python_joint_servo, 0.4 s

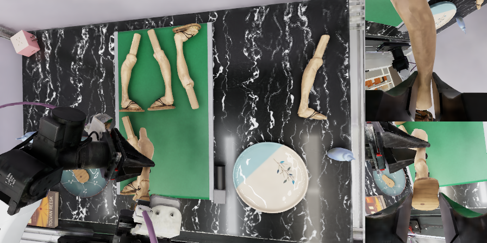R joints 47 94 107 -70 18 63, 276 -33 295, 59 19 -79, -23 -89 -39, 41. L joints -27 123 123 -75 38 -80, 348 -11 224, -8 -63 -77, 76 -54 36, 20. Camera 453 -198 705, -1 20 -98, -1 -98 -20
right.servo_j([0.828, 1.642, 1.875, -1.213, 0.315, 1.102])
right.gripper.move(0.041)
left.servo_j([-0.465, 2.152, 2.152, -1.313, 0.655, -1.392])
left.gripper.move(0.020)

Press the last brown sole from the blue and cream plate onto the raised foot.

right.servo_j([0.817, 1.645, 1.854, -1.174, 0.281, 1.088])
right.gripper.move(0.000)
left.gripper.move(0.000)
